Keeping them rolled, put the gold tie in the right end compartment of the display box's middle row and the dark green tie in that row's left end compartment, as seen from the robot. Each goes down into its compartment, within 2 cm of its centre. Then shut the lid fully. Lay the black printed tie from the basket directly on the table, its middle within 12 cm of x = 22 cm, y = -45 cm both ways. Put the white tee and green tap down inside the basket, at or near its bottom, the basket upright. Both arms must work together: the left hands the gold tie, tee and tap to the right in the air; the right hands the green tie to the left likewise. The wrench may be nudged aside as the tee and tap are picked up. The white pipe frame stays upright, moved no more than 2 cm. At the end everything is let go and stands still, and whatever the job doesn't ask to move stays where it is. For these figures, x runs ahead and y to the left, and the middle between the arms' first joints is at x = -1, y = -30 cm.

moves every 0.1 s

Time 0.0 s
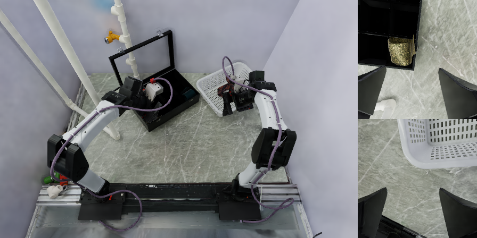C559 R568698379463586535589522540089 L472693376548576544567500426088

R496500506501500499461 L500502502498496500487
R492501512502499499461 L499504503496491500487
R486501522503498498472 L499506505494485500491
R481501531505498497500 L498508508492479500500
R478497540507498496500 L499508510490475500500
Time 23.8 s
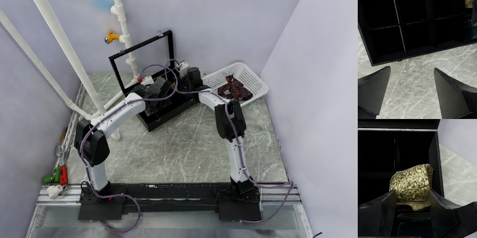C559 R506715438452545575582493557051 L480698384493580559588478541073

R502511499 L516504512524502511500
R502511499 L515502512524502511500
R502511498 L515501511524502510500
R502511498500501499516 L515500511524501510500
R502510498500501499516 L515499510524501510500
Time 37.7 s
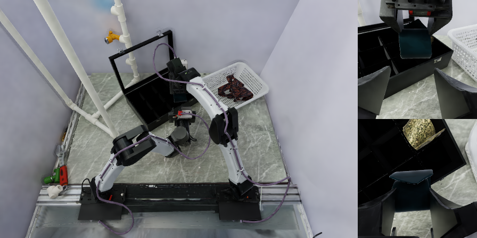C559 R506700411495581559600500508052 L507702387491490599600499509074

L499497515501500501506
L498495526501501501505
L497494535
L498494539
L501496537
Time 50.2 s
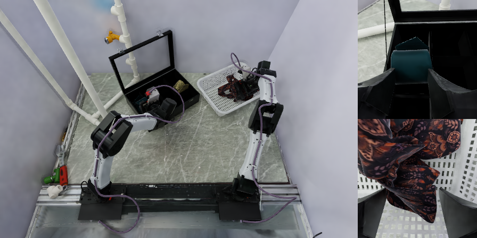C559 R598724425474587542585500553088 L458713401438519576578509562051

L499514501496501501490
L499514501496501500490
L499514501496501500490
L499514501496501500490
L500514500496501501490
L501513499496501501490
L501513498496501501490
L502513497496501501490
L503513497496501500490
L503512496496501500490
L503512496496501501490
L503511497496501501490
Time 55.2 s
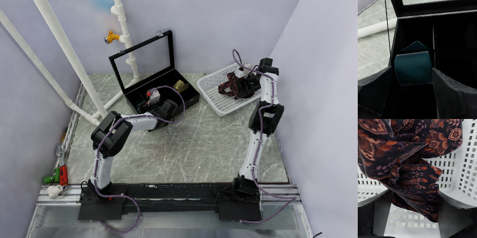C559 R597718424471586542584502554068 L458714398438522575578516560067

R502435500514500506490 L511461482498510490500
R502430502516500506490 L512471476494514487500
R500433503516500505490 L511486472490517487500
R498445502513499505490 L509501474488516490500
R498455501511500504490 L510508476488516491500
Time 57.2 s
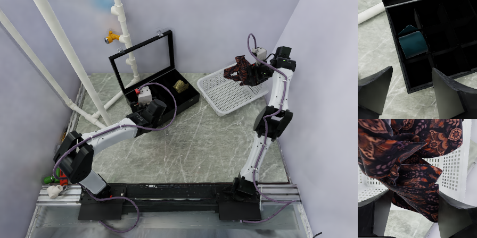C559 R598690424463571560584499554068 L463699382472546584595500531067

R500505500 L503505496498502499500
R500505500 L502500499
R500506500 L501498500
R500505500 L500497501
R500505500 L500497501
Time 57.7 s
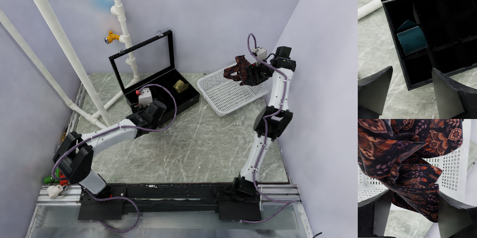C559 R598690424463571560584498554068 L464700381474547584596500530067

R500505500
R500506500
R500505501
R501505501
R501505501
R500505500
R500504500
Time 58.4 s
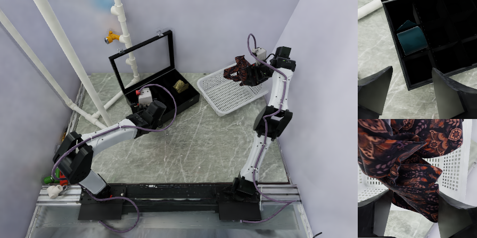C559 R598690424463572559584499554068 L464700381474547584596500530067

R500502500
hold
R500502500
R500502500
R500502500
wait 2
R497502493499501500490 L498499496499504500500
R494502486499502499490 L497499491497509500500
R489500475498504499490 L494500483494516501500
R486483470502505497490 L492503476491522502500
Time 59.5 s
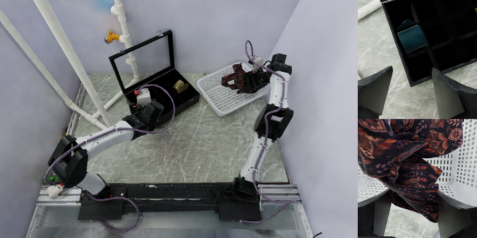C559 R596701417461577551585508552068 L463698378480549585597500523067

R486465471507506494490 L493506473489526503500
R483460472509506493490 L493509473488529504500
R483467471507507494490 L495512472487531505500
R484478469504507495490 L495515469486532506500
R485486468502508495490 L495516467485533507500
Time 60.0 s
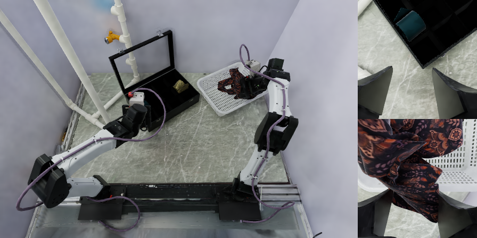C559 R588695404467578553588505548068 L459696369502556583600502496067

R486488467501508495490 L496517465485533507500
R485487466501509495490 L496518464485533507500
R485485466502509495490 L496519463484534506500
R486485465502509496490 L495520463484534506500
R486487465502508496490 L495519462484534506500
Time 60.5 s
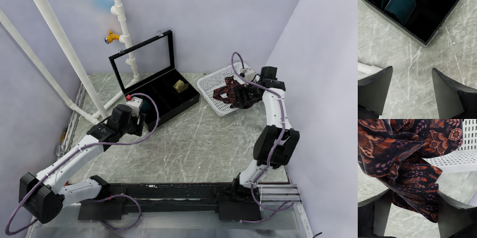C559 R581694389472581551591505542068 L454696360522567571594505466067

R486489465501509496490 L496518460484534505500
R485491464500509496490 L496516459485535505500
R485492464500509496490 L492514460486533505500
R486493463499509496490 L488510461487532505500
R487495461499509496490 L483507462488529506500
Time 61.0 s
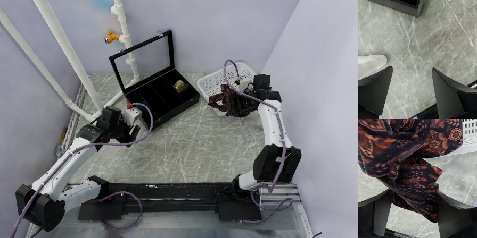C559 R573692376478583551593503536067 L448701348534580550579505439067

R487497459497509496490 L479505463489527506500
R486499457497510496490 L476504464490526507500
R487499457496510497490 L475505463490525507500
R487501457496510497490 L474505463489525507500
R489502457496511497490 L474505462489525507500
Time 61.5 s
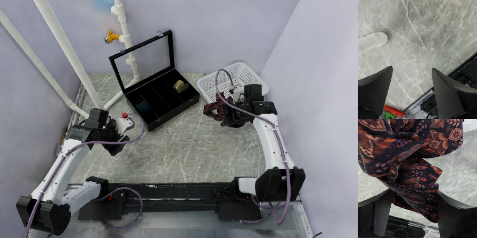C559 R565691361482585549595502531067 L435702337531589533564506423067

R490508459496510497490 L474504463489524506500
R491514460496509497490 L474504463489524506500
R493521465498508497490 L473504465489519505500
R494526469499507497490 L472505468490515505500
R494530472500506497490 L470506472490509505500
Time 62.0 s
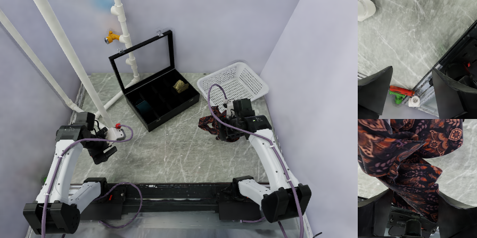C559 R559698346485589544596503527067 L422704326523596518551504414067

R494529477502506498490 L467507475491504506500
R493528481504506498490 L465508476491500506500
R492527484505506499490 L464509476491498506500
R492526485506506499490 L464511476490497506500
R492526486506506499490 L464513476489497506500
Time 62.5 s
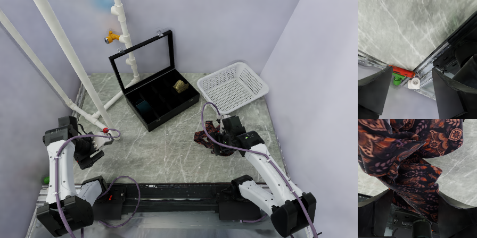C559 R554711334486590542596502527067 L406704320510598514559506419067

R494523489506506499490 L466514476489497506500
R495519492506506500490 L467516476489497505500
R499510500506507500490 L468518474489498504486
R501504505506506499490 L467519475491498504486
R503500509506506499490 L467520475492500504489
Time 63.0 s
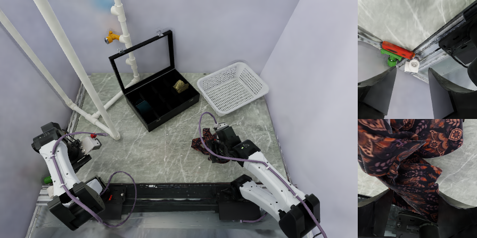C559 R552717329486589543597503526067 L391707311497600505567506426054

R504500508505504499490 L468521475493502504500
R504500507505504498490 L469522475494503504500
R504500506504503498490 L471522477495504503500
R503500505504503498490 L480519484496505502500
R502500504503502499490 L483517487497505501500
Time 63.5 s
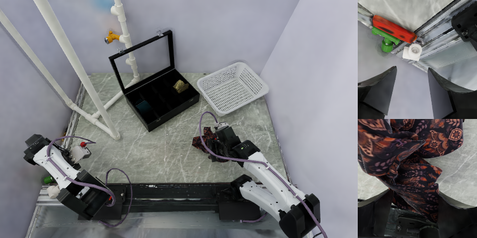C559 R552717331489588546597501523067 L379711302488599499570507429053

R501500502 L486516490497505500500
R501500501 L487517488498503499500
L490517490498503498500
L495516493498504497500
L497514495499504497500
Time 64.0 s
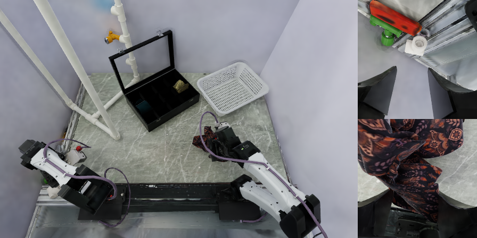C559 R553716331489587548598500522067 L373712299483599497569509428053

L498514495499503497500
L499515494499502497500
L499516493499502496500
L499516493499502496500
L500515494499502496500
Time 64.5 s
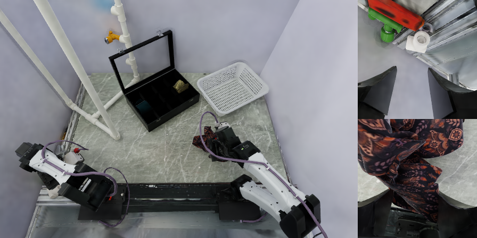C559 R553716331489587548598500522067 L370713297481598496569510429053

L503514497499503496500
L505514499499503495500
L507514499500503495500
L507513499500502494500
L508513499500502494500
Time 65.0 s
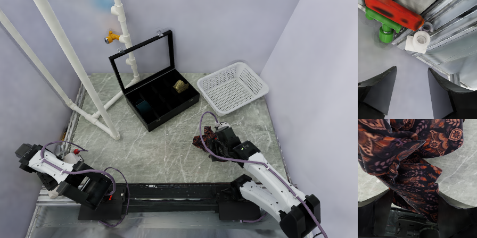C559 R553717331489587548598500522067 L369715296482598494569508428053

L507511499500502495500
L505507500500501497500
L503504501
L501501502
L501500503
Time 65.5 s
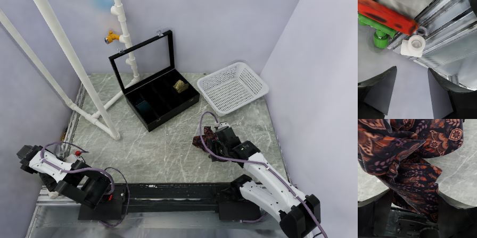C559 R553717331489587547598500522067 L371717296485599493568505427053

L501500502
hold
hold
hold
hold
R500503500 L501506499500500500504
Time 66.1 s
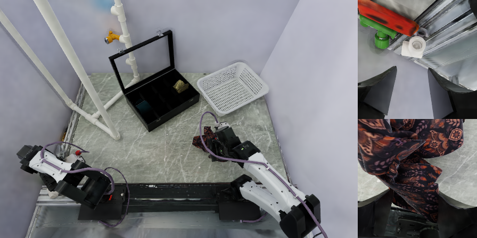C559 R553717331489587547598500522067 L371717296485599494568506427053

R500505500 L501512498
R500510500 L502521497
R499511502 L501524496499500500500
R498508504 L498518498
R497507505 L495516499
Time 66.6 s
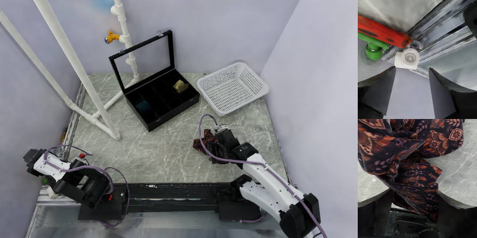C559 R553721330490589545598500522067 L373724295488599493568503427056

R497506506503500502490 L493513499
R497507506 L494513498
R497506505 L495511498
R496503506 L494510498
R497503505 L495510498
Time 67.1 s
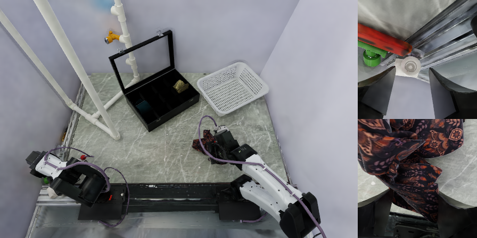C559 R553723331489588546597500522067 L372729295487599493568504427056

R498503504 L495508498
R499502503 L495508498
R499502502 L495508498
L497507498
L497504498
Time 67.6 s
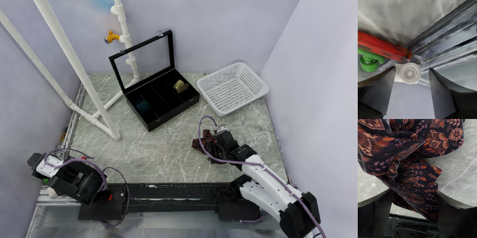C559 R552724331488587547597501522067 L371732294487599493568504427056

L497501499
L498501499
L499501498
L499501498
L500501498
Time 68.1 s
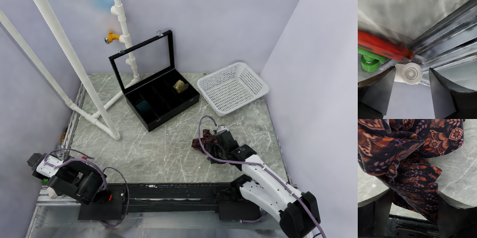C559 R552724331488587548597501522067 L371732295486599494568505427056

hold
hold
R501500499499500499522 L500500499499500500460
R501500499499500499522 L499499499499500500460
R501500499500500499521 L499499499499500500460
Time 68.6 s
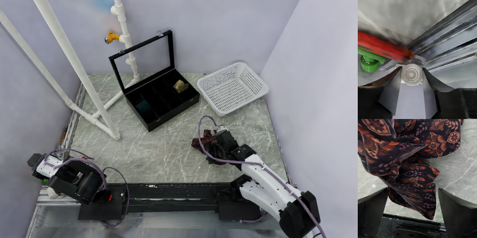C559 R552724331488587547597501522086 L371733294486599494568505427034

L500499499499500500467
L500499499499500500467
R501499500 L500499499499500500467
hold
hold
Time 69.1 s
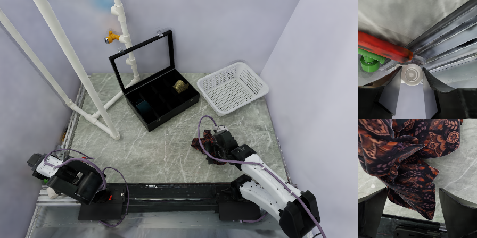C559 R552724332489587547598500522087 L371733294486599494568505427034

hold
hold
hold
R501493498
R501485497
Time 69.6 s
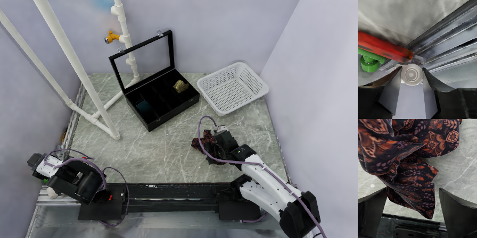C559 R553724331490588547597500522087 L371733294486599493568505427034

R501473495 L501494500
R500462496 L501488500
R499455496 L502479501
R500455494500500501500 L502471502
R498460494501497501500 L504464505
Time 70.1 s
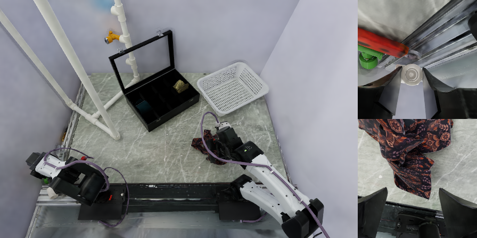C559 R553711330488587549597500524087 L372729294488599492568503426034

R495463496502494502500 L508462507
R488468500505489504500 L517464509501499500490
R483469504508484505500 L523466510
R477470508511479507500 L528471515502498496490
R472469510513476508500 L531474518503498494490
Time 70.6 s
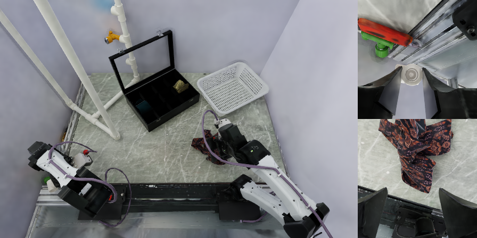C559 R550702330480583552593500536087 L378717299487599494564503423034

R469466514515475509500 L531478522505497493490
R465463516516474510500 L532481525506497491490
R463462517517474511500 L534483528507497490490
R462463517518473512500 L536484529508497489490
R461467514518474514484 L538485528509498488490
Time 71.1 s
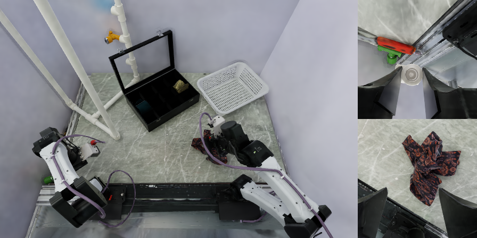C559 R542695333460574554580500559086 L388711309495600499559502420034

R461470512518474516484 L541487526509499487490
R460475509518474518488 L543489523509501487490
R461482506517475519500 L545489521509502487490
R461488504516475518500 L546489520509503486490
R460487503517475519500 L547488520509503486490
